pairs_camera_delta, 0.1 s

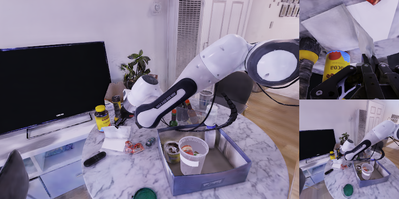R -168 139 802, -50 64 59, -40 43 -81, 8. Camera 591, -3 -89 -45

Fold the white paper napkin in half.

position x=+13 y=+7 z=+43 rotation rx=+0.1 ry=+1.2 rz=+2.4 grip=-8
